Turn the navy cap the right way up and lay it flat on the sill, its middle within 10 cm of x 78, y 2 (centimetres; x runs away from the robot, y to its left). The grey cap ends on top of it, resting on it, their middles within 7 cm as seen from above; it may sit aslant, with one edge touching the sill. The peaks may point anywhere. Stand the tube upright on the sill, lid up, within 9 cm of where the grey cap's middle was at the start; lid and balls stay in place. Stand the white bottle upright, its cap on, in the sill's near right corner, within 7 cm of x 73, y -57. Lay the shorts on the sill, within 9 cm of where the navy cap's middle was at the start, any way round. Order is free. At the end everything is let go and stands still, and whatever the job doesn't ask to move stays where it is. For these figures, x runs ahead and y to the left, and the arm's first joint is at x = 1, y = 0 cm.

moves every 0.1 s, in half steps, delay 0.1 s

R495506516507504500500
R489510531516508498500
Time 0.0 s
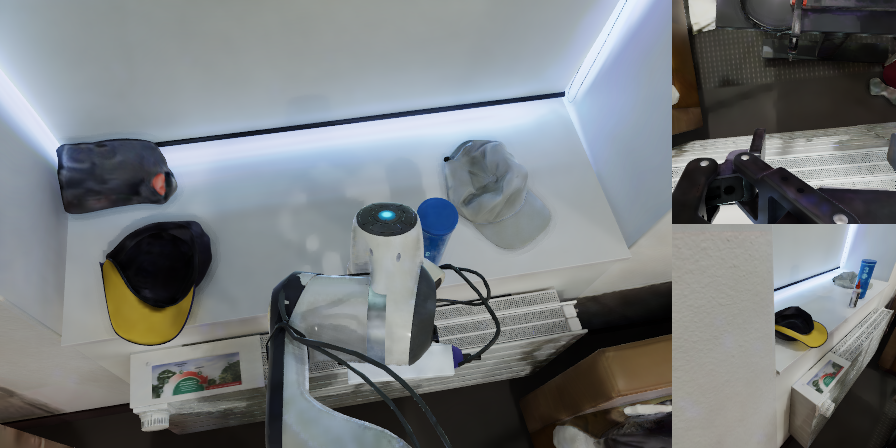C563 R527727299508595471400507497087e507619207

R473526573536518495495
R457538606554526494495
R443548629565534493491
R435554640572538493495
R435554642575540493492
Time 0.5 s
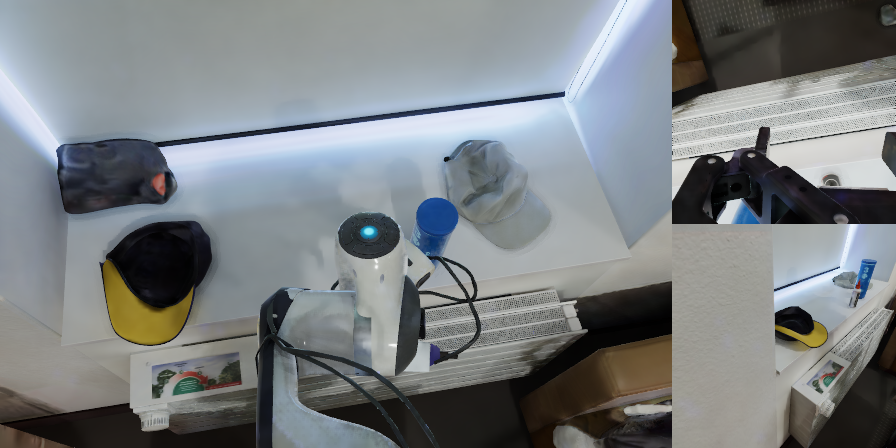C563 R521733319510599502401510514077e506619210

R441556643575540493500
R451552628568536493494
R464544608555530496500
R475534577540522500500
R485524559530516503500
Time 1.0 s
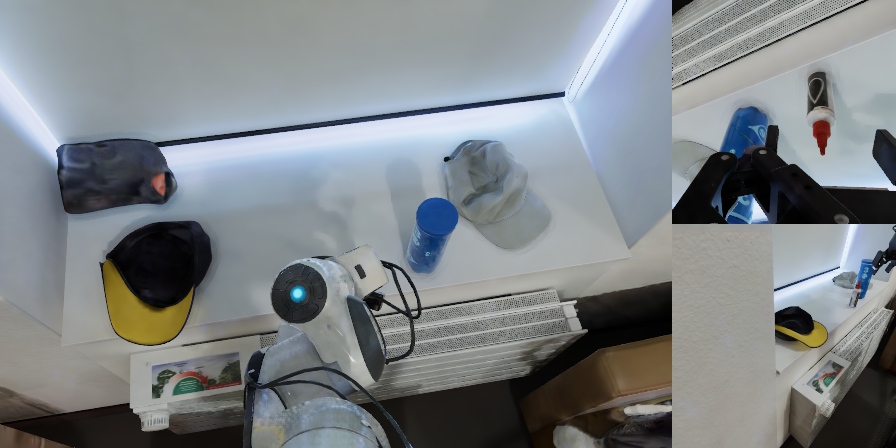C563 R511741341520590539407505536071e504619221

R490512553522514503500
R496502541517510502500
R497498530510506503500
R500496520507502502500
R501496514
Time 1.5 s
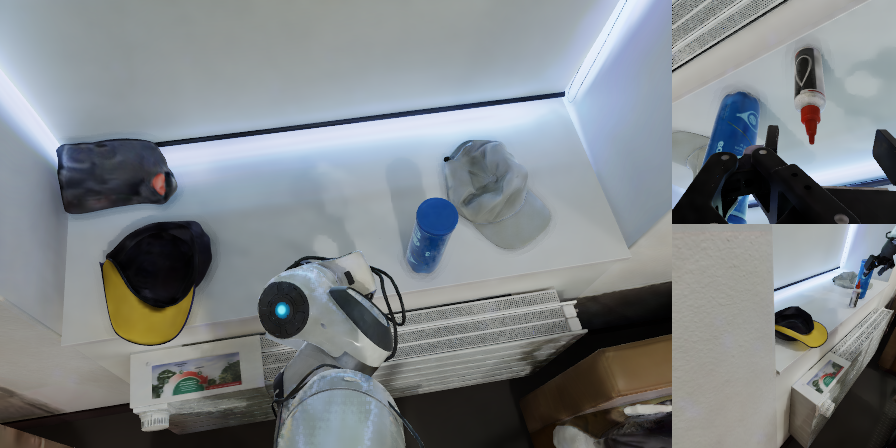C563 R510743347522586545409501541071e505620228

R503496510
R502498509
R503498508
R501500504
hold
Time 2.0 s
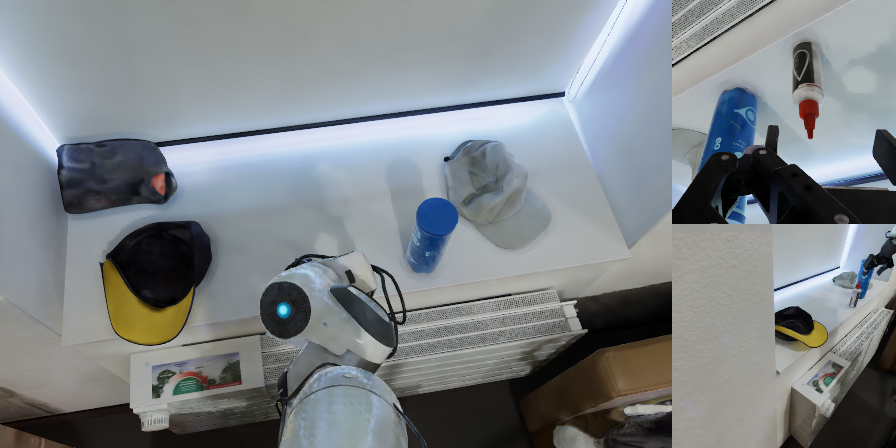C563 R510743348522586547409500542071e506620228

hold
hold
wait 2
R503510508
R508522514
R515554533
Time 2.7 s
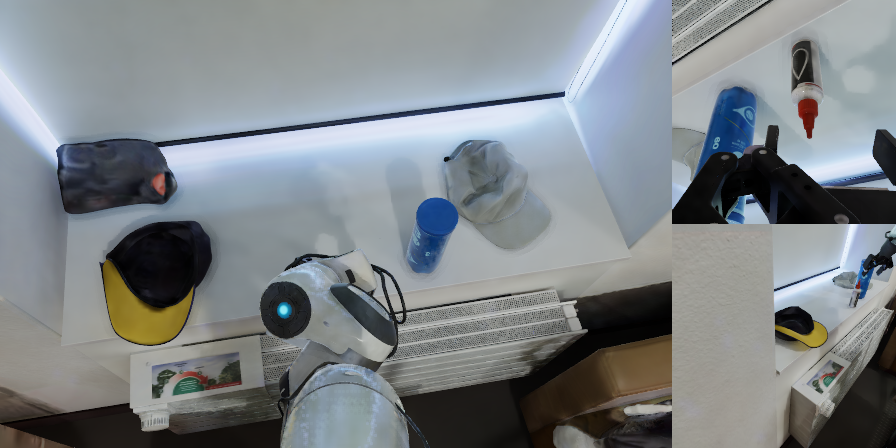C563 R510743348522585547409500541071e507621232

R523580550
R528602564
R531614570
R528612569
R524604567
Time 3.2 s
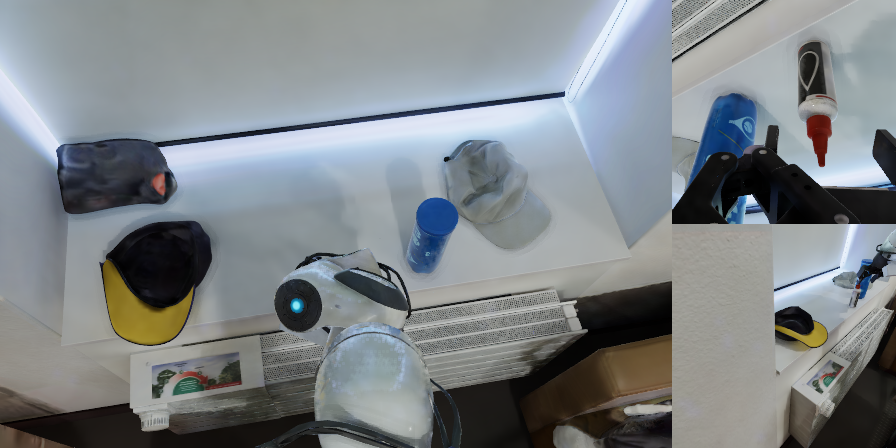C563 R515758356522585547409501542071e513627246

R514582558
R509562548
R502540536
R502524526
R499510516
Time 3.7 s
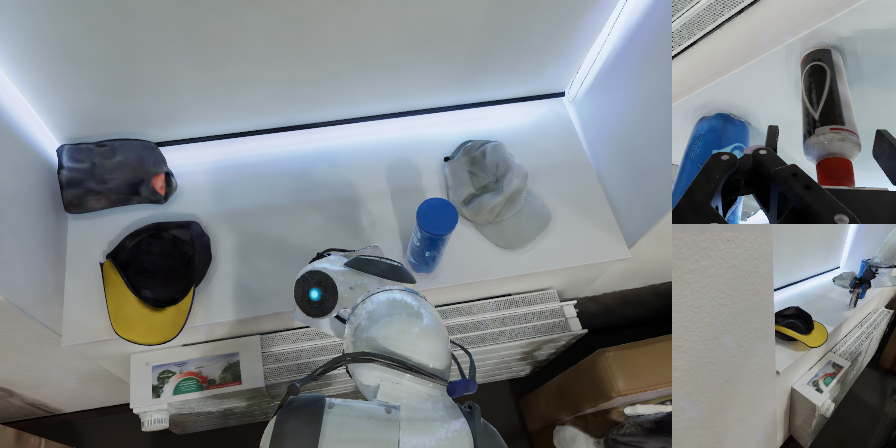C563 R518771363521586546409499542071e518635259

R500502510
R499498506500500497483
R498498504500500497483
R498498501500500497485
hold
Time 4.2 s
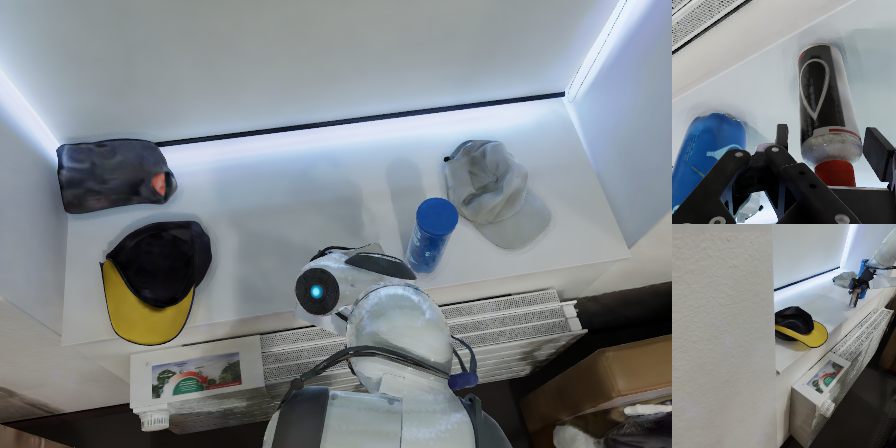C563 R518771364521586547409499542053e518636260

hold
hold
hold
hold
hold
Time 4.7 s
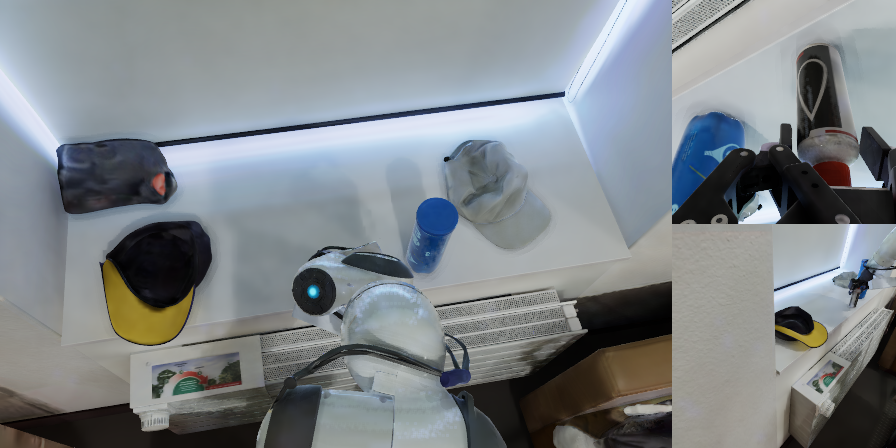C563 R518771364522586547409500542054e517636261

hold
hold
R500498500500500500460
R500498500500500500460
R500498500500500500460
R500498500500500500460
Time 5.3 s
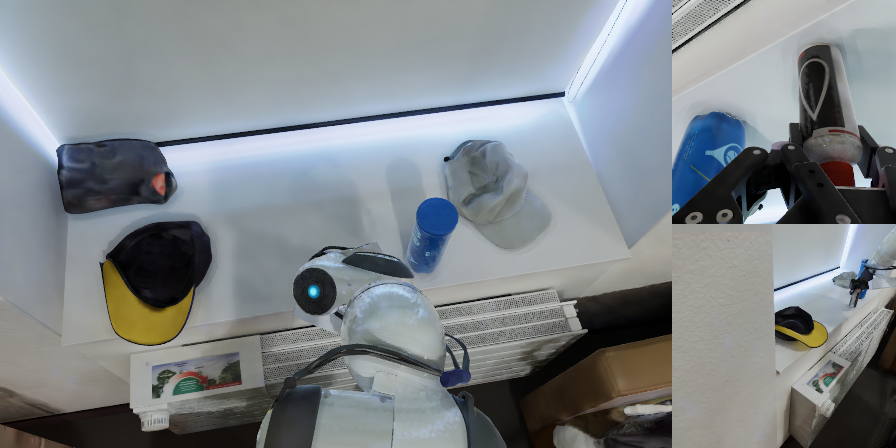C563 R518771364522586547409500542039e517636261

R499498498500500500461
R499498498500500500461
R499498498500500500461
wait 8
R498484501
R498470504
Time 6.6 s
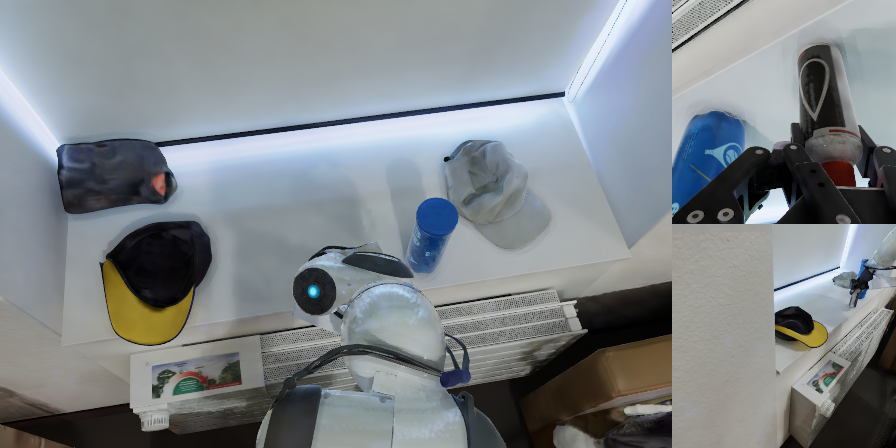C563 R518771365522586547409500542039e517636260

R499432516
R501400524
R522382551499494498490
R541378574498492497490
R570390595496490495490
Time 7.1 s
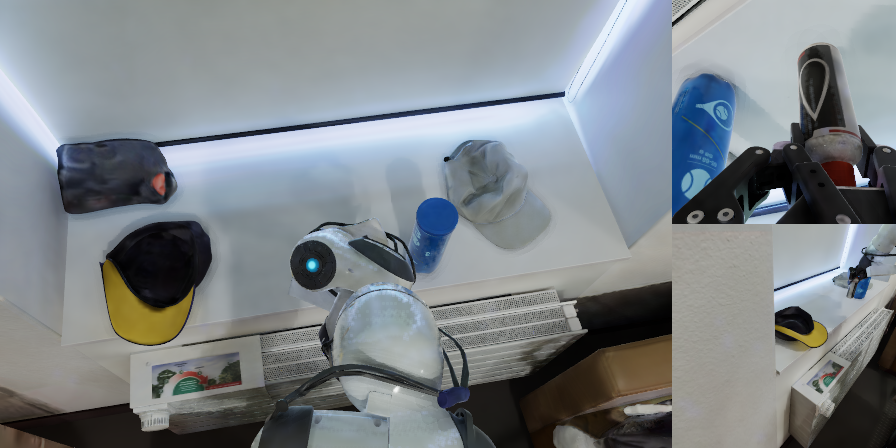C563 R518754373520586548409498542039e516632255

R584404617496490495490
R603428628498490497490
R615448634496490498490
R635478631497492500490
R650498627497494502490
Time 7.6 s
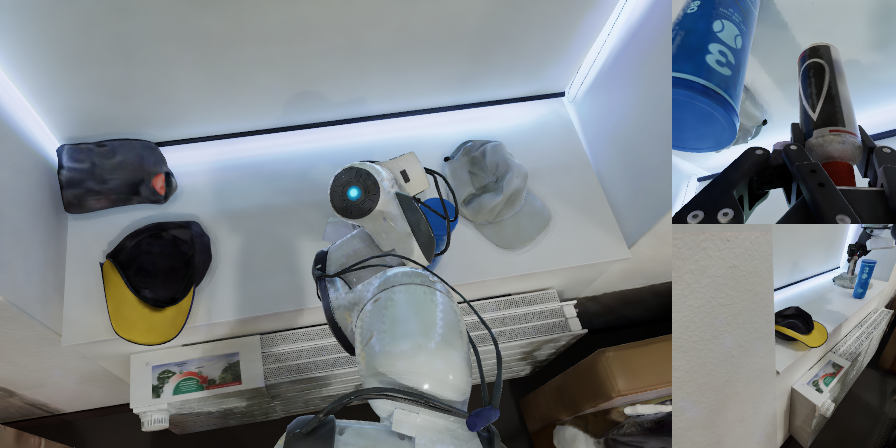C563 R536735391521585548408501538039e522634255

R663516605498498504490
R673524585498502504490
R679530550498508504490
R684532523498510504490
R687532501498514504490
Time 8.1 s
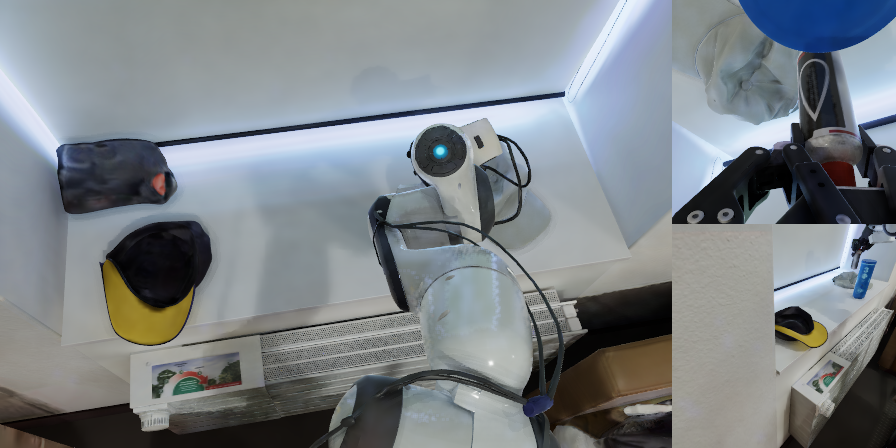C563 R567735401522585547409501542039e534643262

R688532490498514501490
R691534483498516501490
R691536480498516501490
R690538479497516502490
R691538480497516502490
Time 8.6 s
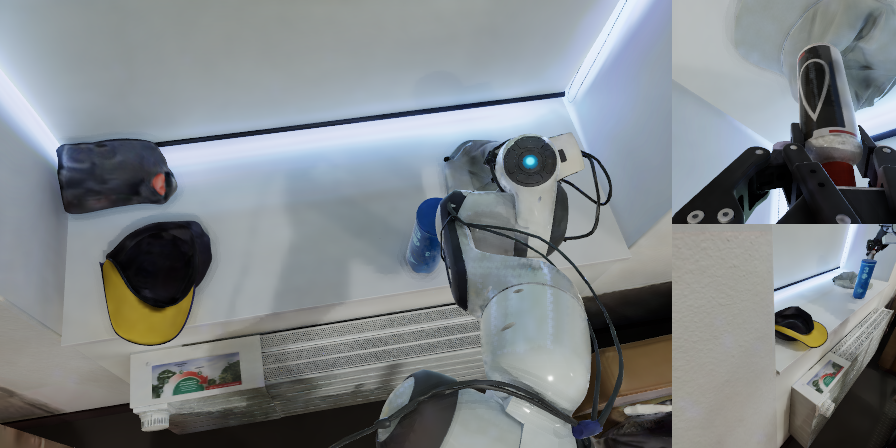C563 R602738395527585544415500552038e545651262

R685544482498516501490
R680550486498514501490
R655574492498510501490
R634594498498508501490
R603622507
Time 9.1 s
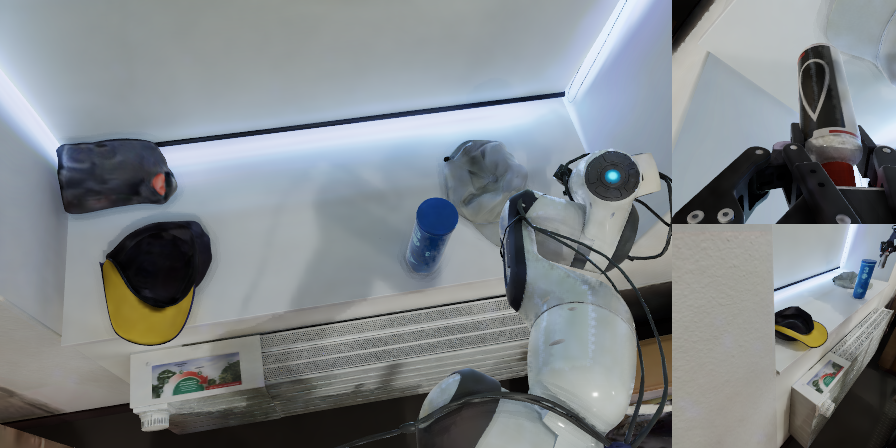C563 R632743389531586541420500560038e555662263

R582642513
R559638515
R548628516
R536598518
R526574518
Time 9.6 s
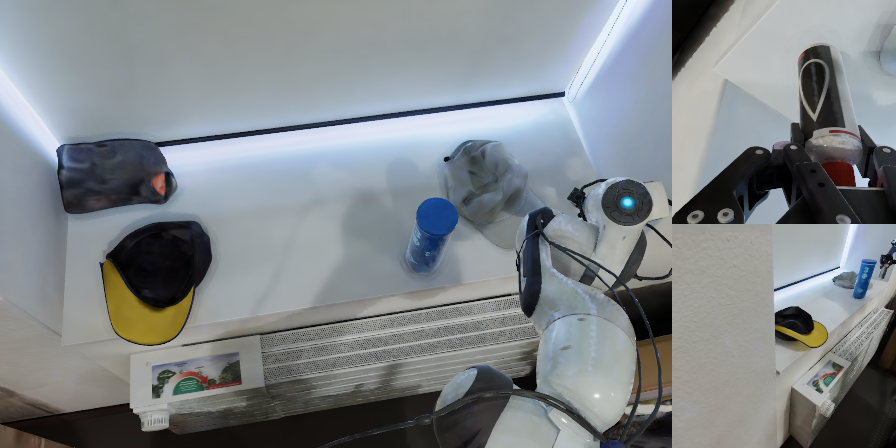C563 R641764389530587540421499561038e560678267

R519550515
R515536513
R513528510
R513524508
R512524506
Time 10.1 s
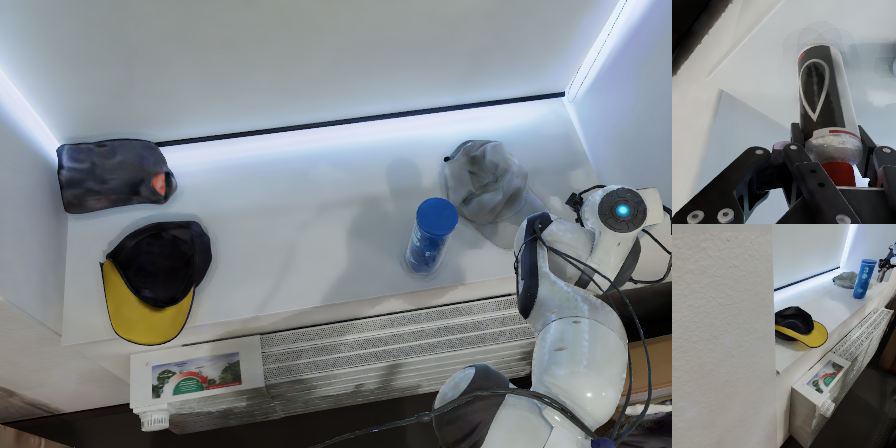C563 R642768390530586540421499561038e561684269

R511524504
R510524503500498497527
R510526503500498497527
R510522503500498497527
R507518502500500497521
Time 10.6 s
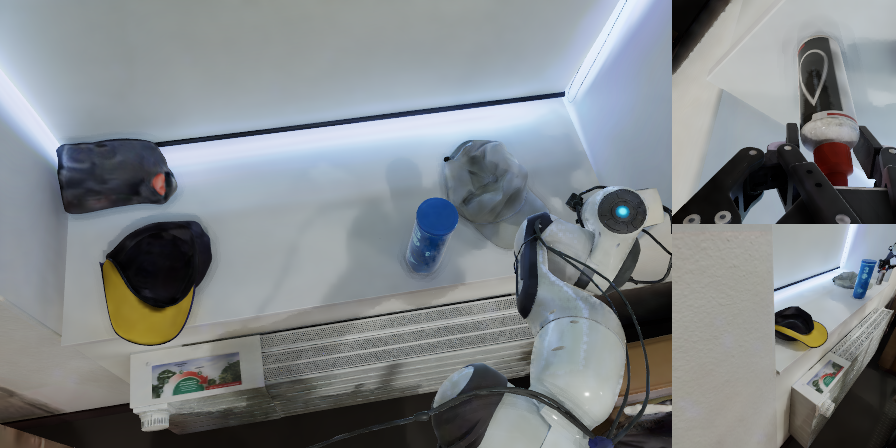C563 R643769391531586541421500561054e560686269

R504510502499500498511
R500504500
hold
hold
R499498496
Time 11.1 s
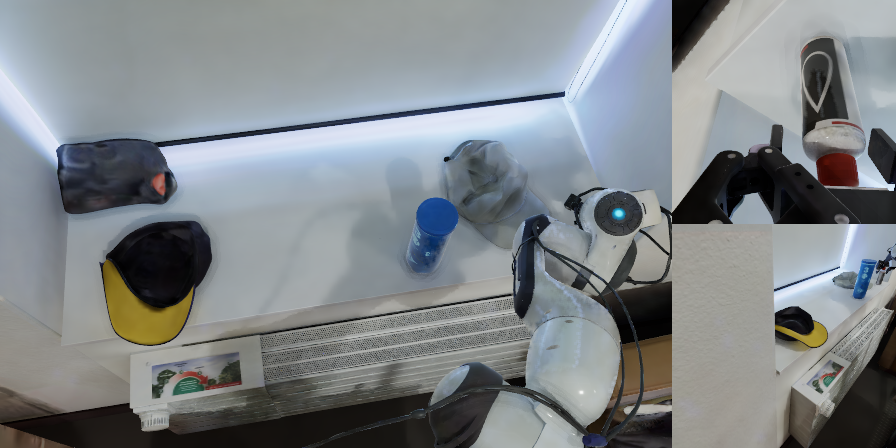C563 R644771391532586541421500561065e560688270

R499500496
R499500496
R498500497
R498500497
R498500497
R498500497
R498500497
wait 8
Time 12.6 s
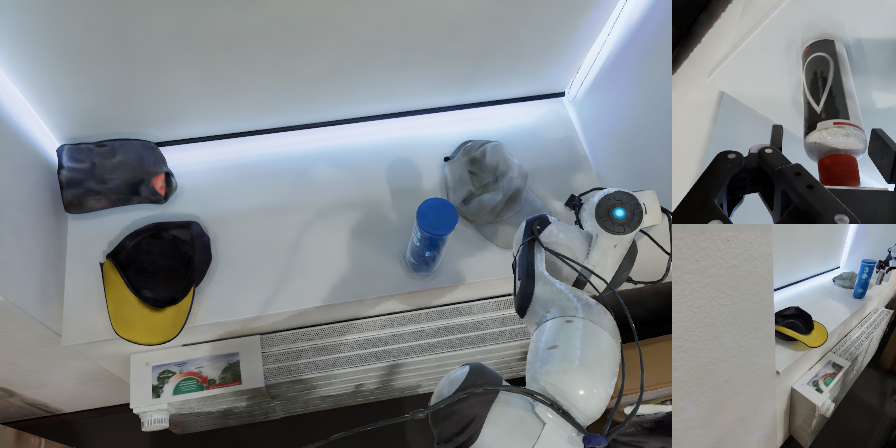C563 R644771391532586540421501561065e560687270

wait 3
R494488492
R488474484
R475436467
R464402449
R437388450500496500500
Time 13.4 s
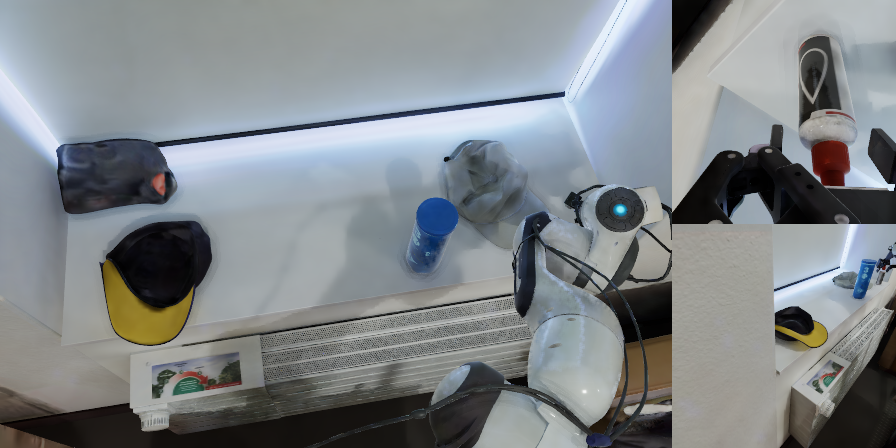C563 R642765390531586540420501560065e559680268

R411386452498492501500
R367412483493484500500
R333436512488476501500
R314456536486470501500
R308464551484466499500
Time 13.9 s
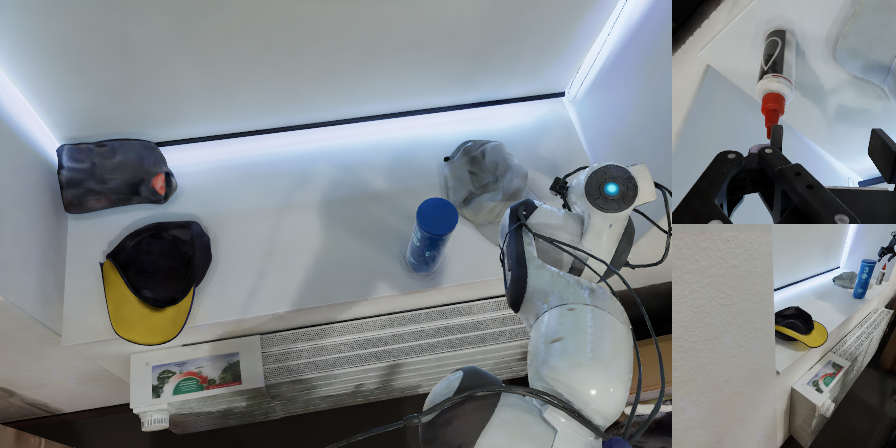C563 R621748390527588540414503552065e552660264

R314466553485464497500
R323466552485464494500
R330470544486462491500
R334472536487462490500
R334480523489460486500
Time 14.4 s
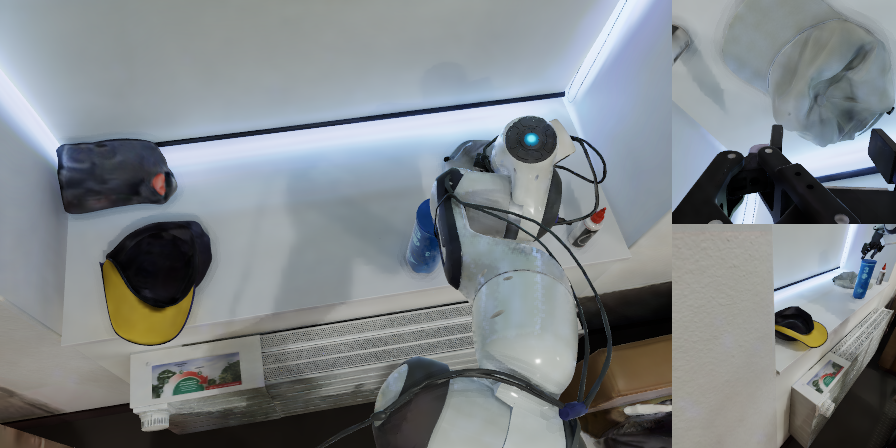C563 R584742401519591536405508531065e541652267

R336484512491460484500
R334492496492458483495
R332498484492458483495
R331504470495456481492
R330506461499454478500
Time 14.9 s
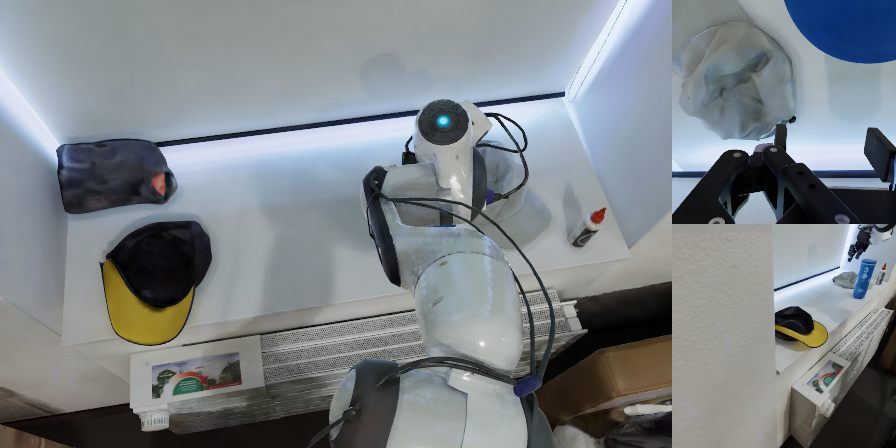C563 R551742401517593534401516505060e530646266

R328512450501452479493
R325516442504452479500
R324516438504452479494
R323516436505454481500
R326516434507454480493
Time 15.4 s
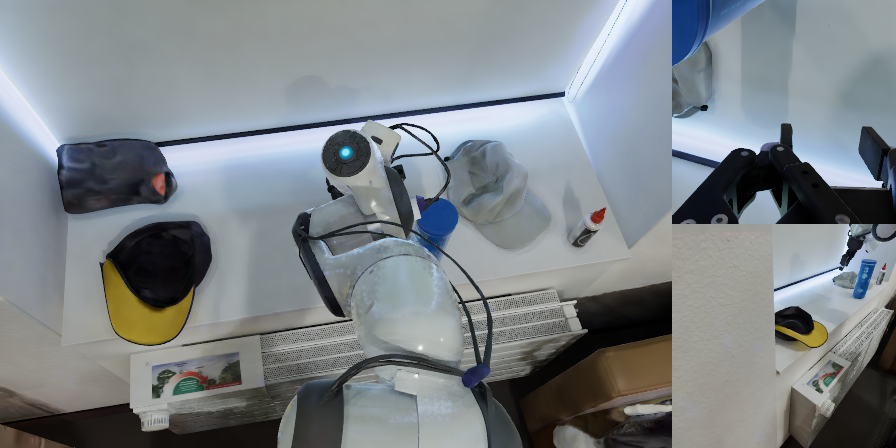C563 R517747391517592537407527475050e519638262

R328516432511454479500
R334518428515452476493
R335520422516450478500
R339522414519448475495
R341524407521446474500
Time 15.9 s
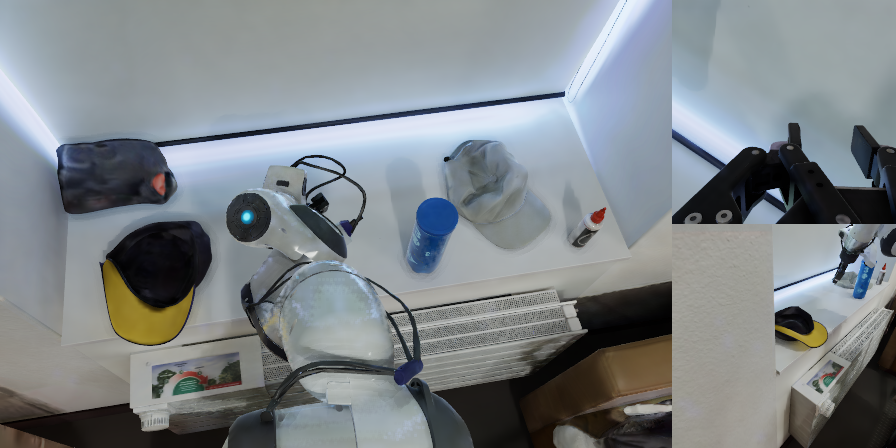C563 R486754377519587546424543450042e507634258

R344528398524444472500
R346530391525442471500
R352530384527440472500
R356528381528442471500
R359524378531444474495
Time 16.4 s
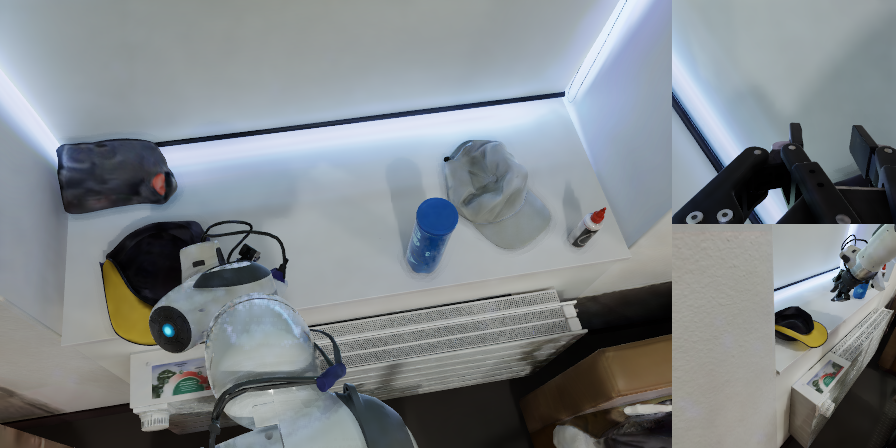C563 R459763355516576564458563435040e496631253

R359522374532446476495
R360518365534448479495
R361514360535448483500
R364512355533450487500
R367510352533450490500
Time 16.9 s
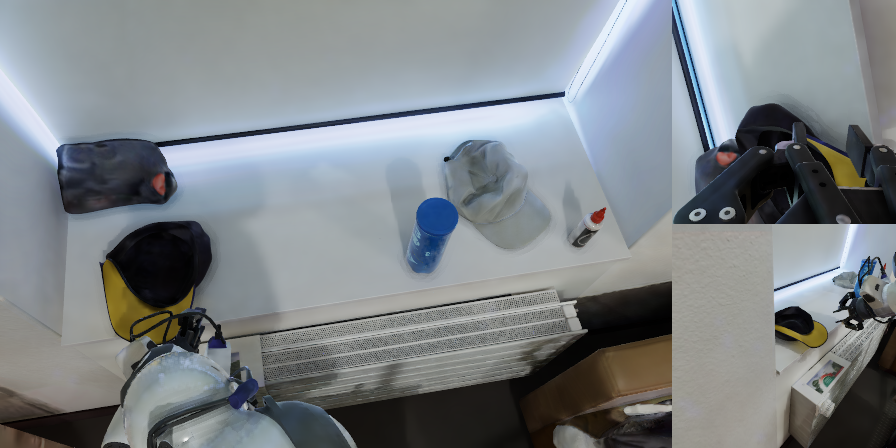C563 R436769329505560580490580441035e485630248

R377508365529456495500
R387510378526460498500
R407512410518468501500
R424514437511476502500
R443514465504484505500
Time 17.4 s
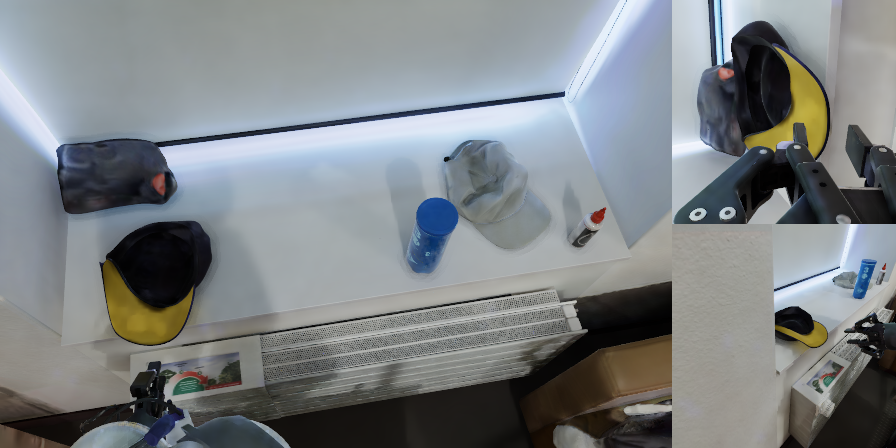C563 R422769308491546588508589455035e477630243

R455512484500488507500
R461510492499492508500
R462510493499492508500
R464512492498494507500
R464512492498494507500
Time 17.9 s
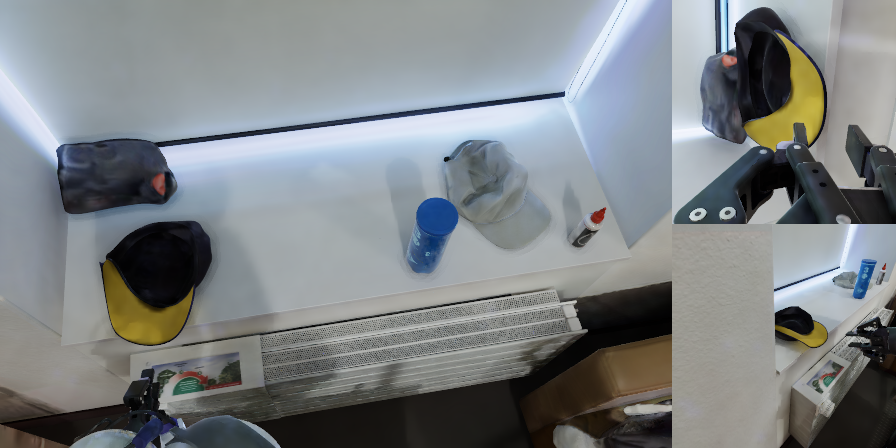C563 R420769307489545589509589456035e476631243

R468512494498494507500
R473510498496496505500
R483506501
R492504503
hold
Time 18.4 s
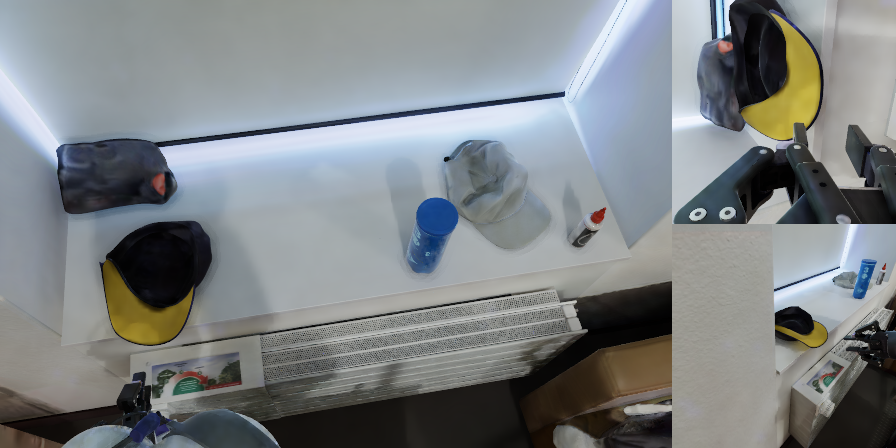C563 R416771306485545588508589455035e475632245

hold
hold
R504498499
R504498499
R504498499
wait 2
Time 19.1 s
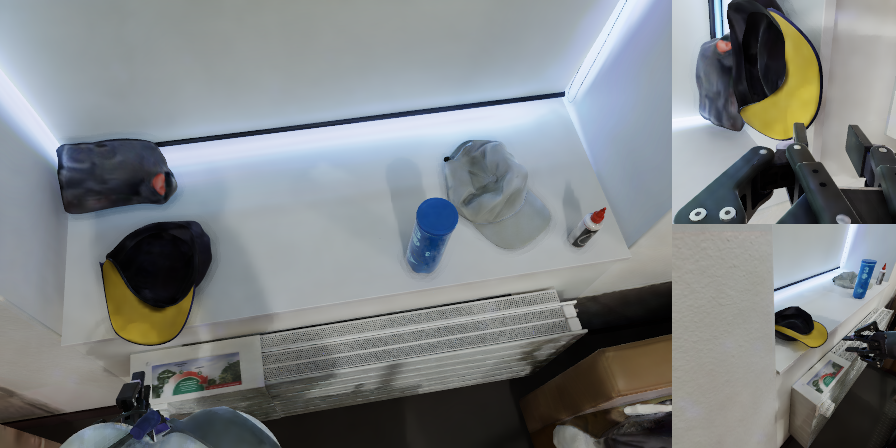C563 R416771306486546588507589455035e475632245

hold
R500496500
R500496500
R506504508
R512512516
R526538538
R540562555502498499500
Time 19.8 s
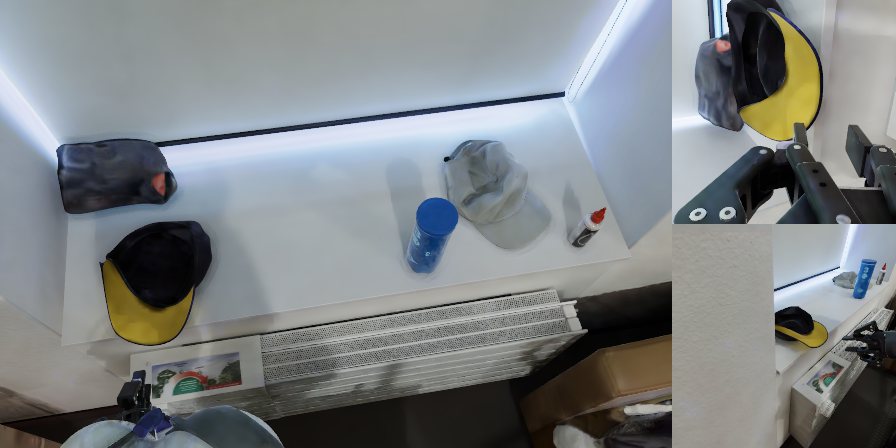C563 R417771307485545588508589455035e475633247

R542576568
R537582578
R515566579
R497550578
R486536571
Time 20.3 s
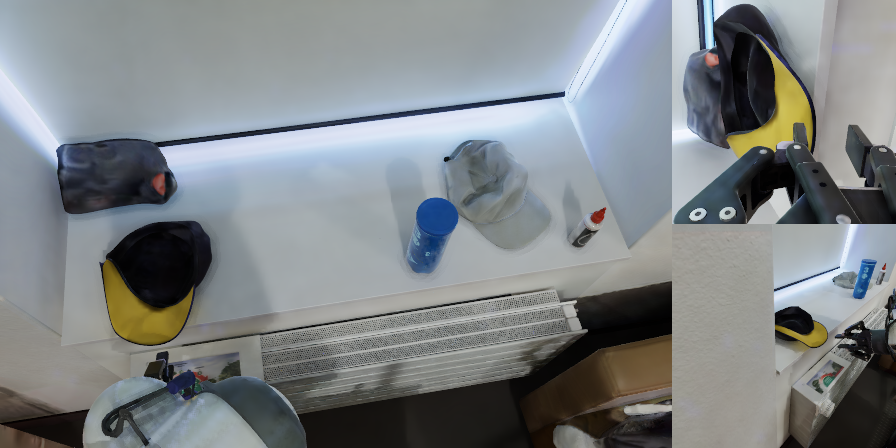C563 R423780320484546587509589455035e476638256

R482530566
R485530557
R489530551
R493530543
R493530538
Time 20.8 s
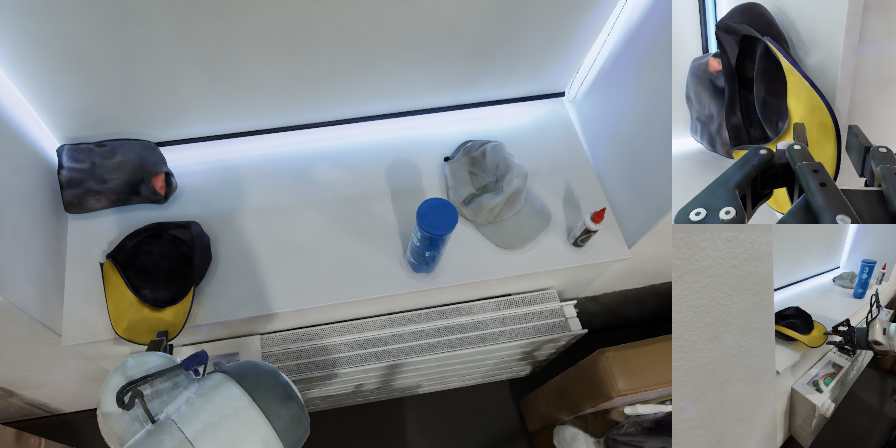C563 R421781330484545588507589456035e475642261

R496528528
R496528521
R497524515
R498522511
R499522508
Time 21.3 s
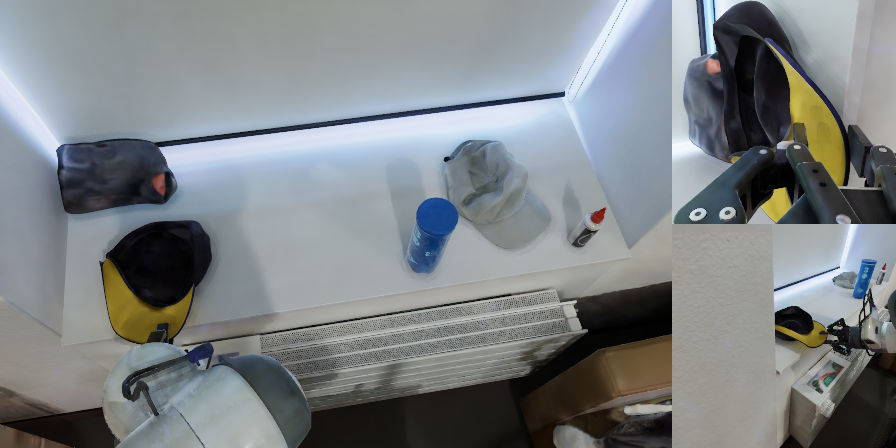C563 R420782333484545588507589456035e475644263

R500520507
R502522506
R501520504
R500518503499498498465
R496510501500498500465
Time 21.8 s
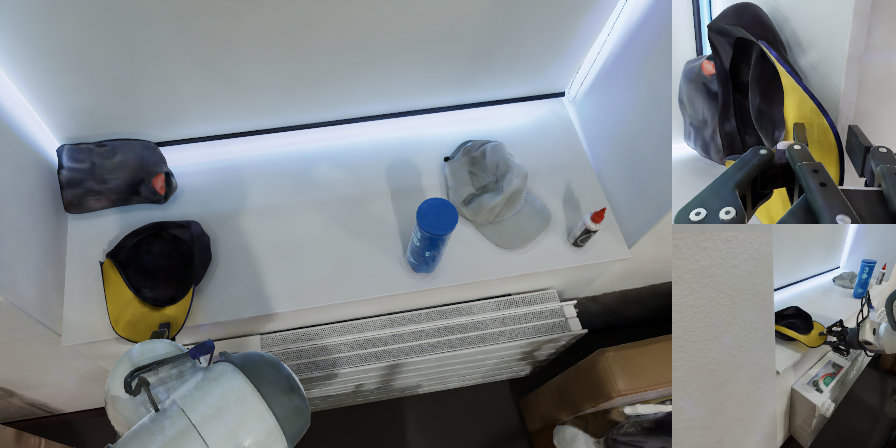C563 R421785333485546588508589455032e475645264

R496504501500500500468
R496500498500500500477
R500504493498500501479
R503506490498502501480
R504508489498502501480
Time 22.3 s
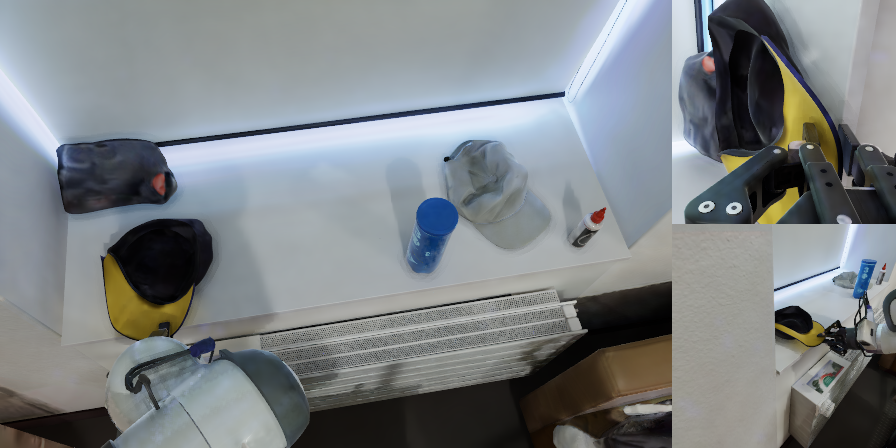C563 R420785335484545588509589456020e475646265

R504508489
R504508489
R504508489
R504508489
R504506489
R504506489
R504506489
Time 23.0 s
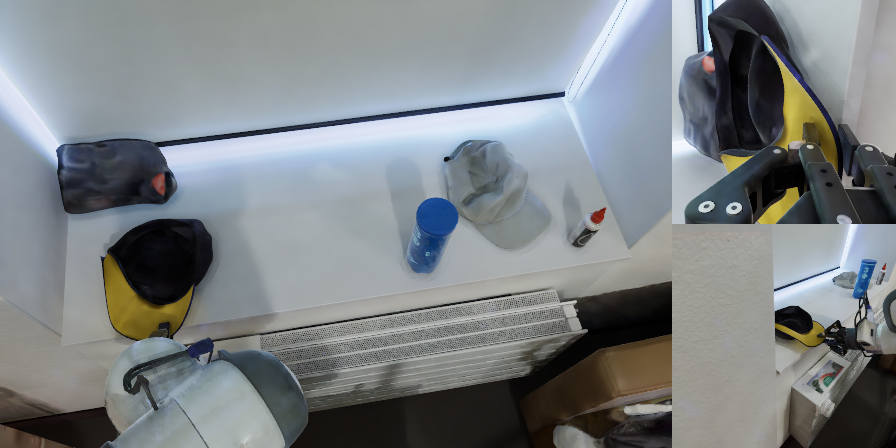C563 R420785335484544588509590456020e474646264

R504506492
R504506492
R505506494
R505506494
R505506494
R505506494
R505506494
R505506494
R504506495
R504506495
R504506495
R505496494504502502490
R507486492512502503490
R508458491532502506490
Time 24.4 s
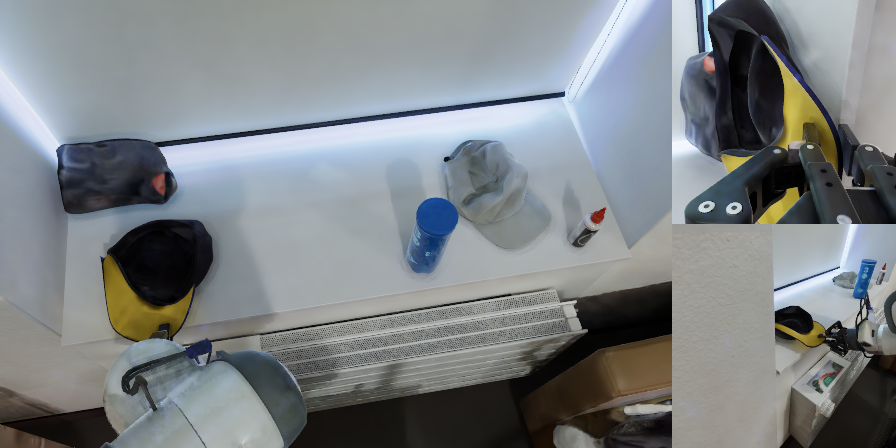C563 R420785333484543589508590458020e473646264

R511430494552502508490
R527390499555508503481
R544360504552516496485
R572338528543518464489
R592320548538520434492
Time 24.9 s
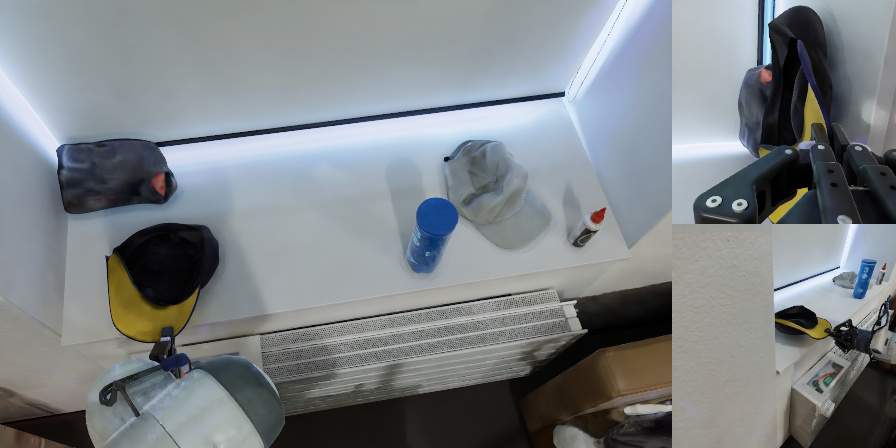C563 R426773332490518598507598483006e470645260

R611316569529516400494
R619314580524512379494
R612344578510508364495
R605372571499506357495
R595404566491502353495
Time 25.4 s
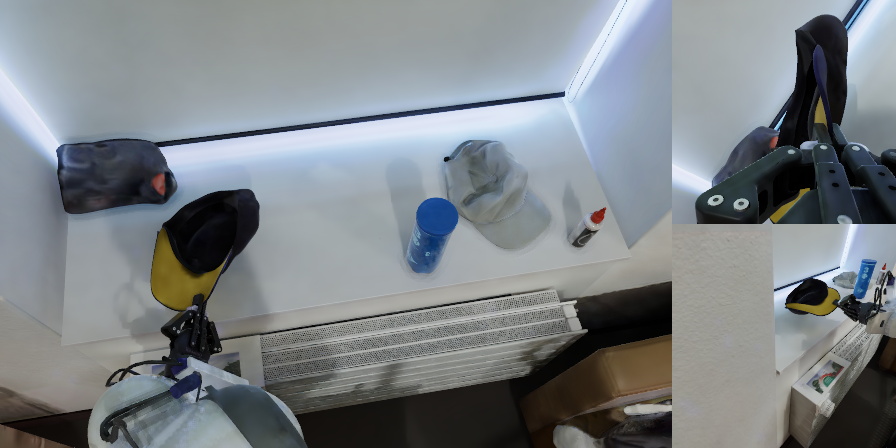C563 R446753344507509599569571488005e477635252

R588424563486502353495
R586438563482502351495
R584444567480502349495
R582446571480502349495
R581446577479502350495
